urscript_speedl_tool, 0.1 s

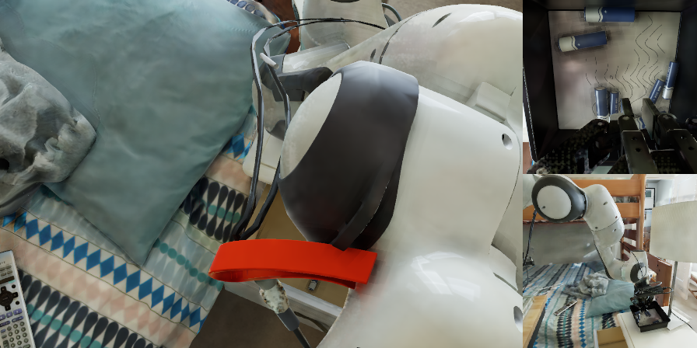R 101 907 532, 3 99 14, -45 14 -88, 16. Camera 1123, 0 91 41, 100 0 0

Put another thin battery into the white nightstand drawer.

speedl(in_tool([0.000, 0.004, 0.027, 0.00, 0.00, 0.00]), a=5)
rq_move(209)
